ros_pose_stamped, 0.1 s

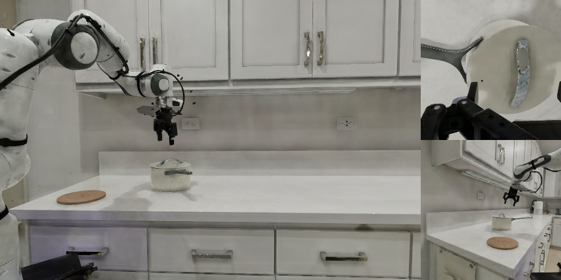R 580 314 229, 12 18 -98, -16 97 16, 87. Camera 94 -678 295, 60 80 -5, 80 -60 -1
pose: {position: {x: 0.5803, y: 0.3142, z: 0.2285}, orientation: {x: -0.074, y: 0.991, z: 0.087, w: 0.066}}
gripper: {position: 0.0870}

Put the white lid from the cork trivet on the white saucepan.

finished: true
